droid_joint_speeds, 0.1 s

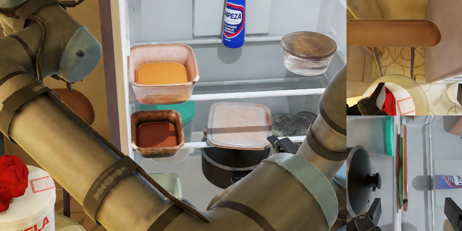R joints -75 -101 -147 -111 -95 89, 504 -209 219, 94 34 1, -1 0 100, 81. L joints -46 -53 -111 -84 71 41, 369 285 512, 47 1 -88, -1 -100 -2, 88. Camera -576 120 1096, 82 -7 -57, -8 -100 0

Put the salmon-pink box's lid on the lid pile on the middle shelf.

[0.70, 0.53, -0.44, -0.11, 1.08, -0.01, 0.00, 0.00, 0.00, 0.00, 0.00, 0.00, 0.00, 0.00]
